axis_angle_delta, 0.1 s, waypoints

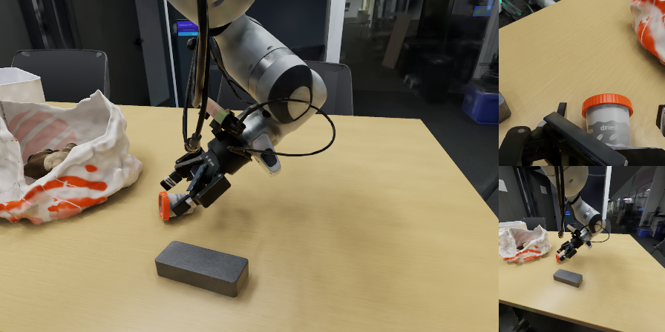R 484 104 35, -76 42 -50, 48 88 1, 88. Camera 172 -317 352, 71 54 -45, 60 -80 -2

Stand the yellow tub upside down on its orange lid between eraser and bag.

position: 1.1 -1.1 -1.0; rotation: -0.52 0.34 -0.79 1.5; gripper: 8.8
